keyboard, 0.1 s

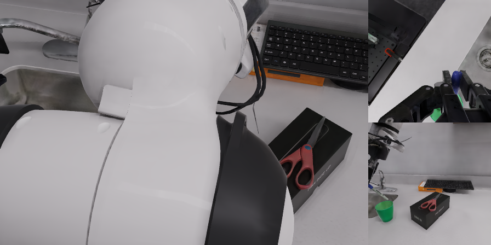R -61 686 600, -47 87 -18, -37 -1 93, 14. Camera 885, 0 75 66, 100 0 0

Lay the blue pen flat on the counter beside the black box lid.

> x14
